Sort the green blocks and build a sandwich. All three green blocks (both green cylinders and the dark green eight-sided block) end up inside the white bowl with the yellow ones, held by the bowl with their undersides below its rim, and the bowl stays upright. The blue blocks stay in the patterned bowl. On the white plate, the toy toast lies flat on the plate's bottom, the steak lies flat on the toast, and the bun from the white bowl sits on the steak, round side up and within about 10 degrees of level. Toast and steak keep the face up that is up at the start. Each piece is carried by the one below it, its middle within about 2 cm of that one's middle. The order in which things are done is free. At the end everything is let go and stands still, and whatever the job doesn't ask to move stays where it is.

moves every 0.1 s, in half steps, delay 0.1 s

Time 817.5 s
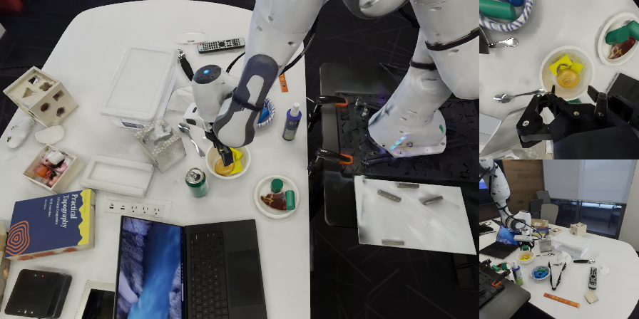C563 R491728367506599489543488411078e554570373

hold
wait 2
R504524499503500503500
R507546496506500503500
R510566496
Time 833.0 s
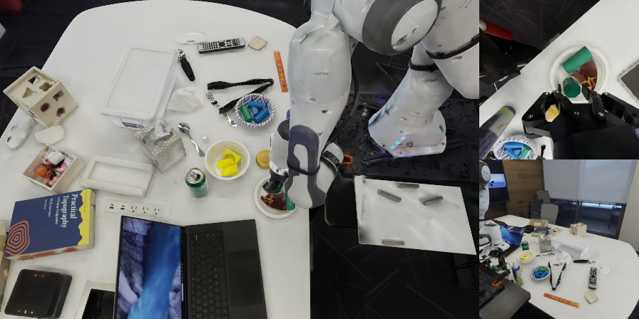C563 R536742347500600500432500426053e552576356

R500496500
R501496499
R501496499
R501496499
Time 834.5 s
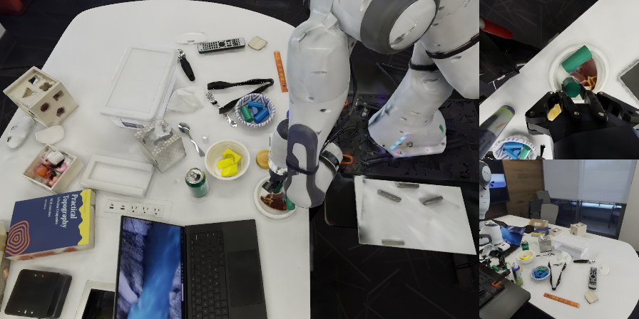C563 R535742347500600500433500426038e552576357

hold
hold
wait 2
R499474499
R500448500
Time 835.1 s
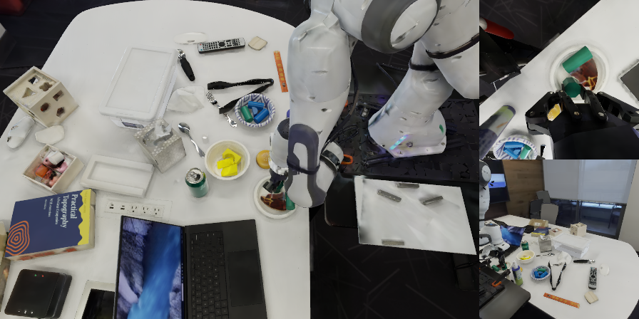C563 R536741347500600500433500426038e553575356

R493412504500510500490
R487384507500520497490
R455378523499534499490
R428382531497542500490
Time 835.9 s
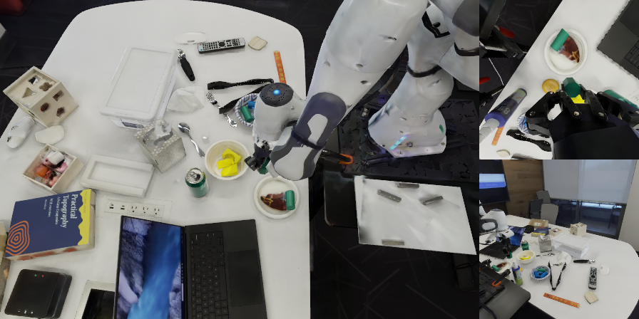C563 R522719356499600500418500443038e573556348

R428504534500520497490
R420510534501520499490
R406512543501520499490
R421514535501516499490
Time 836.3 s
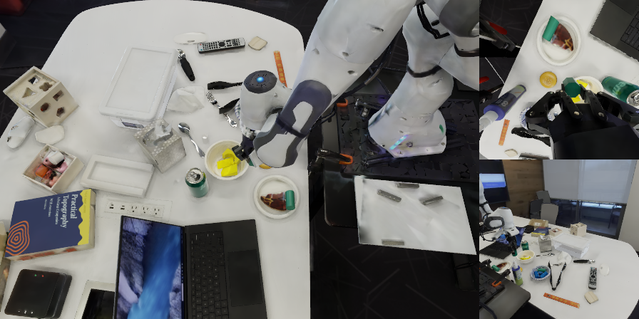C563 R514717361500600499412499452038e572557349

R419516538501516499490
R419516538501516499490
R419514538501516499490
R424514535501514499490
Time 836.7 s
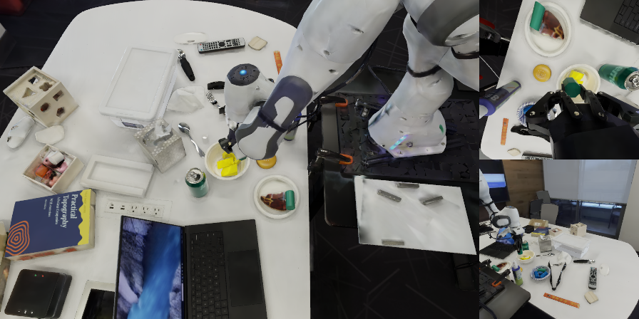C563 R505717367499600499408499460038e568560349

R435512529501512499490
R442512525501510499490
R449512521501508499490
R455512518501506499490
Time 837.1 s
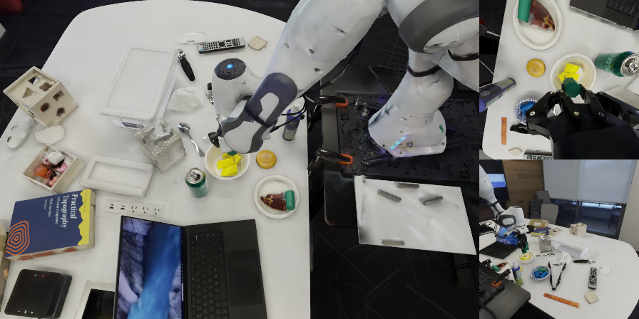C563 R498718371499600500406499465038e565562350

R459510516501506499490
R461510515500506497490
R463508515500506497490
R462508516
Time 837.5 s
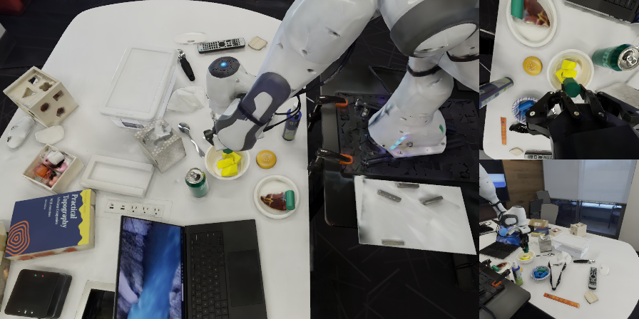C563 R495718372499600500405499468038e564564350

R468508513
R472508509
R477508506
R479508505
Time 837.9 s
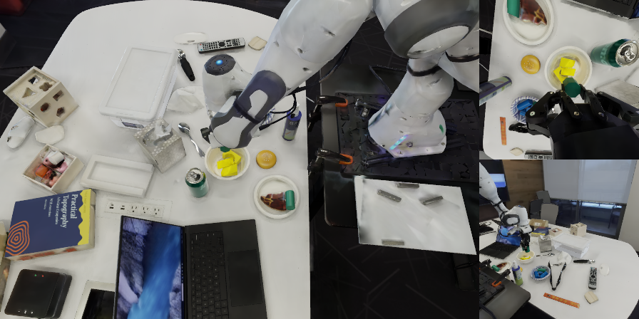C563 R493718374499600499405499470038e563565350

R480508503
R480508503
R482508505
R487506504
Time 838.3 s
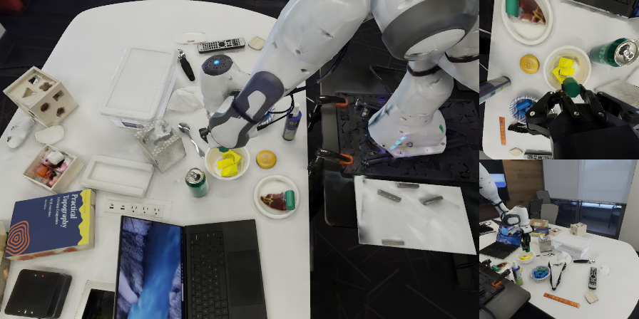C563 R491718374500600499405500470038e562566350

R494504503
hold
hold
R503498497
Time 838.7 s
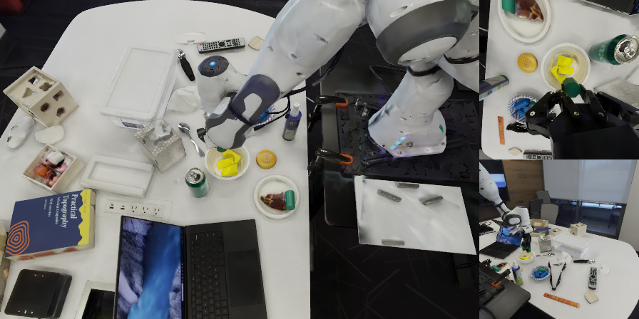C563 R490719374500600500405500470038e561567349

R503496497
R503496497
R503496497
R503496497
R503496497
R503496497
R503496497
R497516483
R491536466
R488556461
R487570465
R484574476
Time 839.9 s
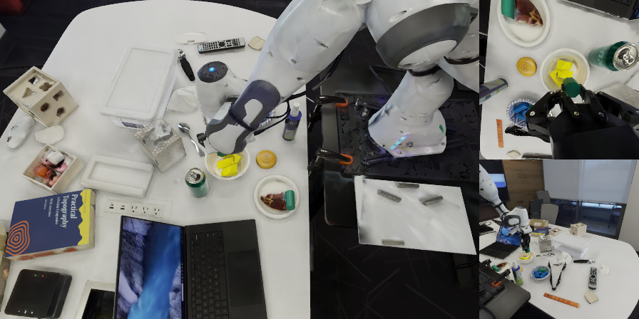C563 R490722370501600499405501469038e560569348

R483562489
R482554499501504504490
R482548502500504506490
R483544503500504506490
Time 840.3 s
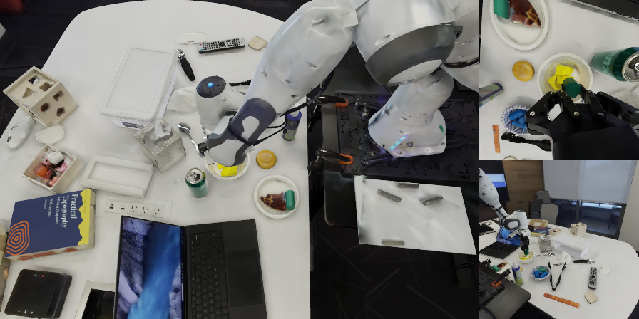C563 R490729368503600500405503468038e557574346

R483540503500504506490
R486538503499504504490
R486538503497504506490
R486538503497502506490
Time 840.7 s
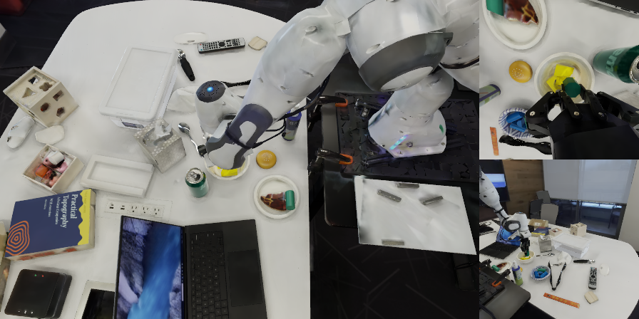C563 R490732368503600501405503469038e556577346

R486538503497502506490
R487532502
R487526502
R487522502
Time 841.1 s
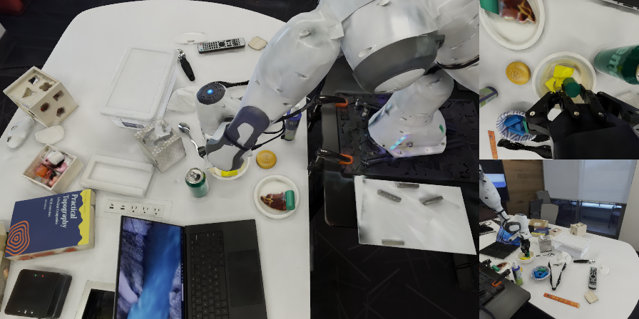C563 R490735368503600500405503470038e554579346

R489518503
R489518503
R492516503
R494512503500498503514
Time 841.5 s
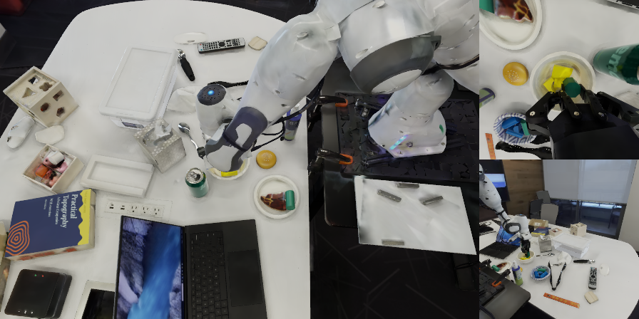C563 R489736368501600500404501471038e554580347

R496506501501498501509
R499502499501500501509
hold
R503498497
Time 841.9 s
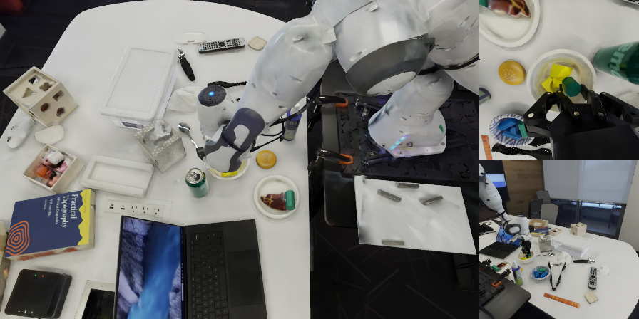C563 R488737368500600500405500470047e553581347

R503498500
R503498500
R503498500
R503498500
R503498500
R503498500
R503498500
R504498501
R503498503
R503498503
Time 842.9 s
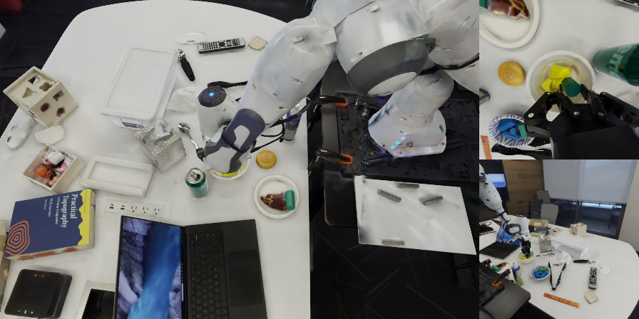C563 R488737368500600500405500470047e553581347

R503498503
R503498503
R503498503
R501498501
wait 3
R500472500
R500446500
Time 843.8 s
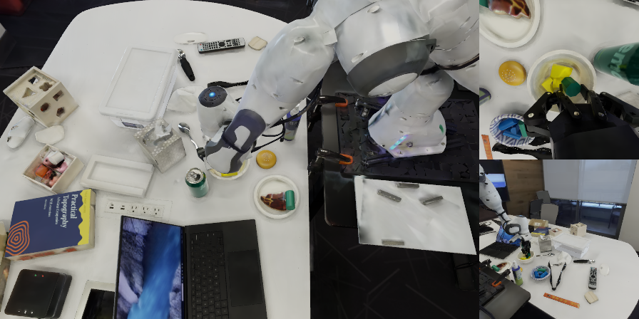C563 R488737368500600501405500470047e553580346

R529420481496508499500
R560404461494514497500
R587424445493516496500
R601448439491516494500
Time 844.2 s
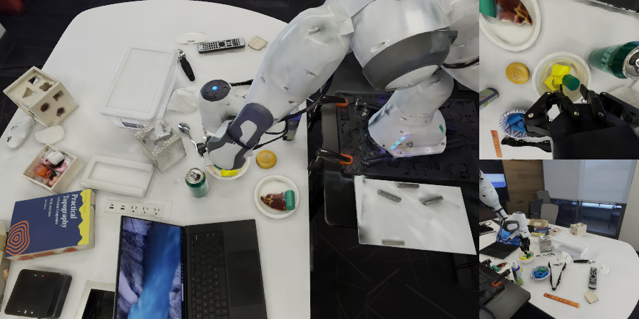C563 R490729367498600501403499475047e558575345

R605470440493516496500
R577484460494512497500
R571492461496512499500
R570496456494512500500
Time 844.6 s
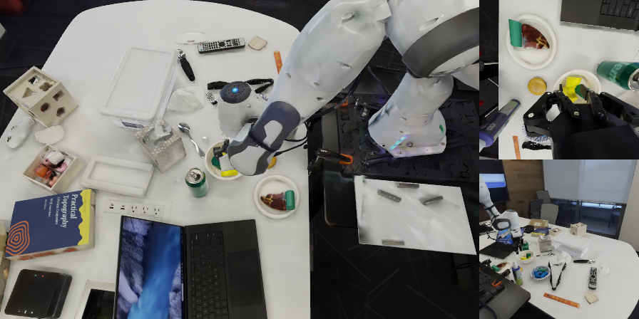C563 R504725359501600499402500482047e565566343

R577500449494512500500
R560498455496510501500
R561496454496510501500
R564496451496510501500
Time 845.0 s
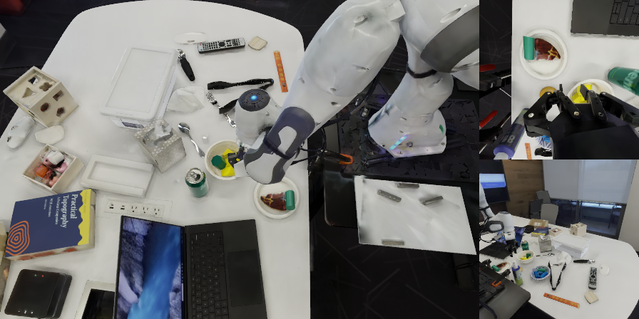C563 R515726354501600498401501488047e568564342

R573498445494512503500
R557496455496508501500
R559496454494508500500
R559496454493508502500
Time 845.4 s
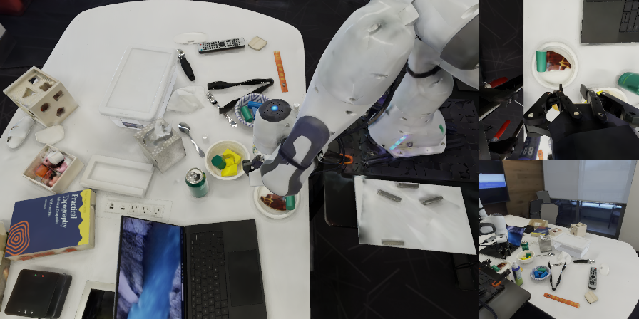C563 R525727347501600497400501494047e570563341

R568498446493510502500
R553496457493506502500
R552500455493506502500
R553504454493506502500
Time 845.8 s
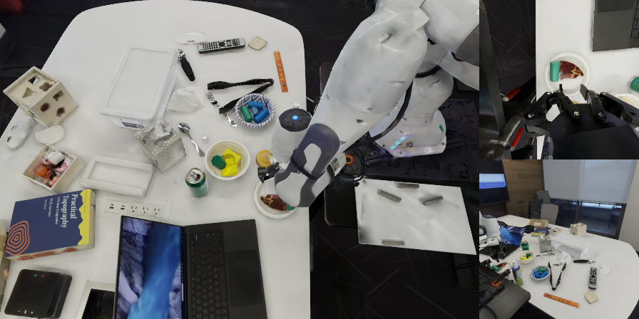C563 R536728341501600497400501500047e571562340

R556508451492508500500
R539526454493504502500
R518542462493500502500
R501552467
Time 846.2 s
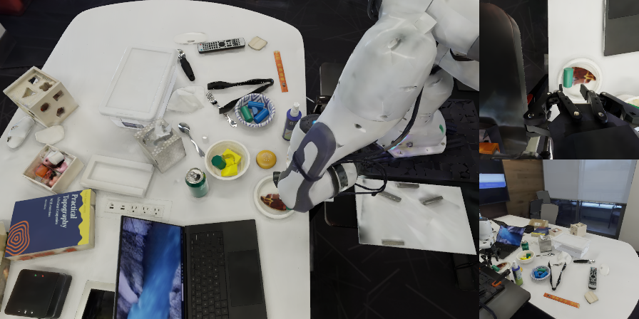C563 R547729337500600495400501506047e572563338

R490558473
R483556478
R480550481
R478538482
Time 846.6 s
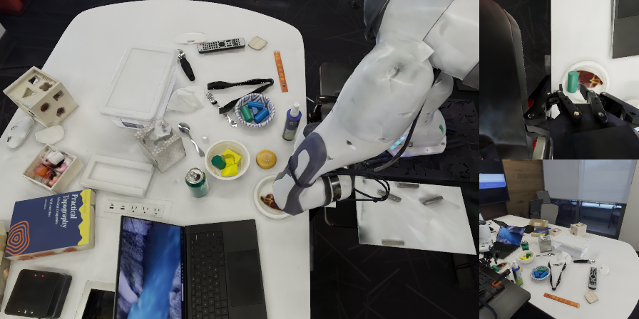C563 R549735335501600494400501506047e571568333

R478534482
R481532482496496501500
R481528482496496501500
R484530482496496501500
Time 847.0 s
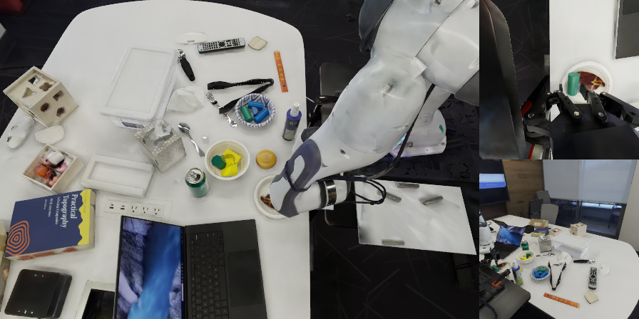C563 R548738335501600495400501506047e570571330

R484530482496496501500
R484526482494496503500
R484522482494496503500
R483518483494496503500
